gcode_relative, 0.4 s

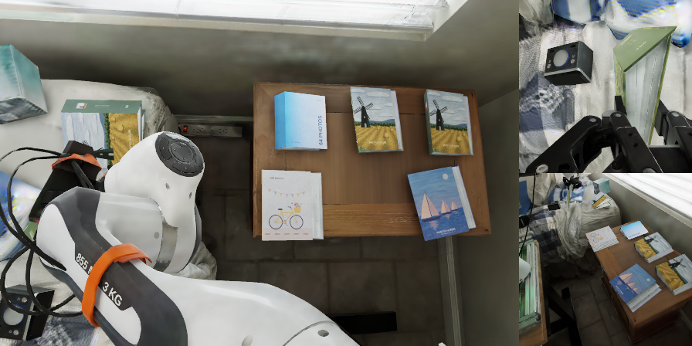R 441 600 193, -24 64 -73, 89 -16 -43, 29. Camera 427 323 876, 15 -9 -98, -5 -100 8

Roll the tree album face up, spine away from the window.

G91 G1 X0.1 Y1.8 Z11.0 A-0.7 B-14.9 C13.3 S0.0
